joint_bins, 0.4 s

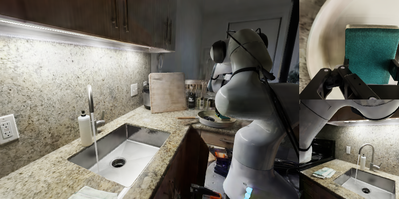R joints -74 45 -13 -94 21 144 -30, 64 -716 52, 6 -13 -99, 92 38 1, 62. Camera 122 516 474, 42 -88 -25, -90 -43 -1

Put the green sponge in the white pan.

127 134 130 129 130 134 127 64
